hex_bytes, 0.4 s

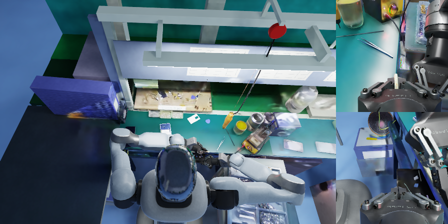R 226 1405 430, -75 65 17, 22 0 98, 2. L 290 1357 492, 75 66 3, 3 1 -100, 9. Camera 1368, 1 86 52, 100 -1 0

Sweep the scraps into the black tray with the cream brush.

7D76207B87FF7FF7FFFFF8D46EB7197FB80480BF2C
